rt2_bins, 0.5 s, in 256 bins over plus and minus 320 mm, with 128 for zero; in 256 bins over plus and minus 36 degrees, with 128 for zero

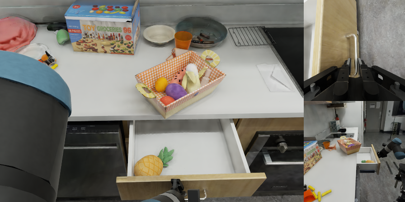R 420 -342 97, 53 -20 -82, -83 -30 -47, 16. Camera 151 -332 822, 64 21 -74, 32 -95 0

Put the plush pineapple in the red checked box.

0 124 134 137 131 132 136 209
